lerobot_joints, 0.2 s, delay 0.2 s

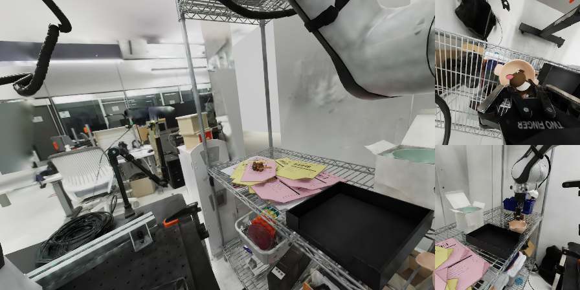R joints -23 46 2 -89 -2 135 -41, 655 -260 100, 0 0 -100, -34 94 0, 45. Camera 308 -266 342, 32 92 -23, 92 -36 -16
{"j1.pos": -23.2, "j2.pos": 46.4, "j3.pos": 1.8, "j4.pos": -88.6, "j5.pos": -2.4, "j6.pos": 135.0, "j7.pos": -40.6, "grip.pos": 50}

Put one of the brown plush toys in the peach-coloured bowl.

{"j1.pos": -23.8, "j2.pos": 52.0, "j3.pos": 2.0, "j4.pos": -85.5, "j5.pos": -2.4, "j6.pos": 137.3, "j7.pos": -41.9, "grip.pos": 7}
